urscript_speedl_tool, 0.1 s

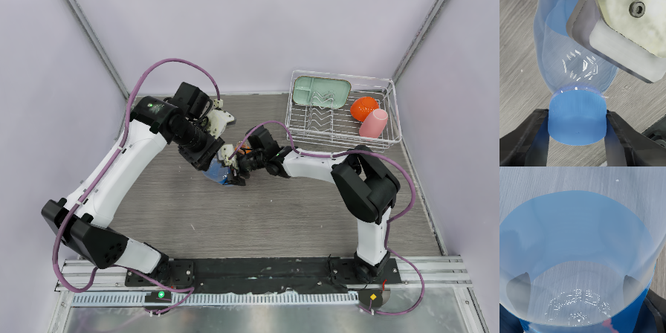R -103 753 406, -90 42 -6, -16 -20 97, 55. L -142 612 371, 27 93 26, 69 0 -73, 31. Camera 852, -2 87 50, 100 2 0

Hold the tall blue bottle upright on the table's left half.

speedl(in_tool([0.000, 0.000, 0.000, 0.00, 0.00, 0.00]), a=5) # right
rq_move(129) # right
speedl(in_tool([0.000, 0.005, 0.001, 0.00, -0.01, 0.74]), a=5) # left
rq_move(195) # left
